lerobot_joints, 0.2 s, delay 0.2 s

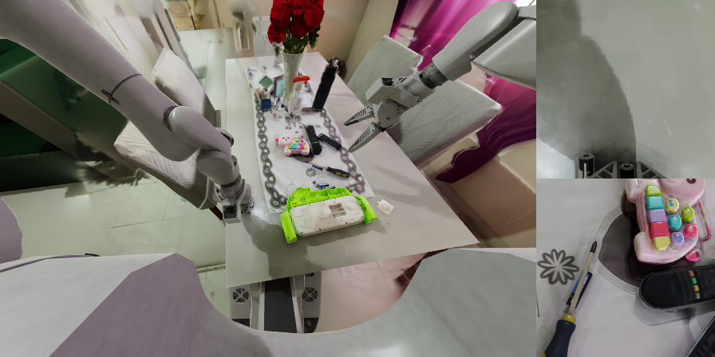R joints -16 -82 -27 -115 17 -34 78, 487 -291 173, 17 35 -92, 98 -13 14, 119. L joints -72 29 153 -147 3 19 -39, 251 131 20, 0 0 -100, -9 100 0, 8. Base. Head 0 58. Camera 47 24 588, 52 0 -85, -1 -100 -1
{"right_j1.pos": -16.5, "right_j2.pos": -82.0, "right_j3.pos": -27.0, "right_j4.pos": -115.2, "right_j5.pos": 16.8, "right_j6.pos": -34.2, "right_j7.pos": 77.7, "right_grip.pos": 99, "left_j1.pos": -72.3, "left_j2.pos": 29.1, "left_j3.pos": 153.4, "left_j4.pos": -147.5, "left_j5.pos": 3.4, "left_j6.pos": 18.8, "left_j7.pos": -39.1, "left_grip.pos": 7, "forward.pos": 0.0, "left.pos": 0.0, "turn_left.pos": 0.0, "pan.pos": 0.0, "tilt.pos": 57.7}

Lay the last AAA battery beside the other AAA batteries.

{"right_j1.pos": -16.5, "right_j2.pos": -82.0, "right_j3.pos": -27.0, "right_j4.pos": -115.2, "right_j5.pos": 16.8, "right_j6.pos": -34.2, "right_j7.pos": 77.7, "right_grip.pos": 97, "left_j1.pos": -72.2, "left_j2.pos": 29.0, "left_j3.pos": 153.4, "left_j4.pos": -147.3, "left_j5.pos": 3.6, "left_j6.pos": 18.8, "left_j7.pos": -38.9, "left_grip.pos": 4, "forward.pos": -0.2, "left.pos": -0.3, "turn_left.pos": 0.0, "pan.pos": 0.0, "tilt.pos": 57.7}
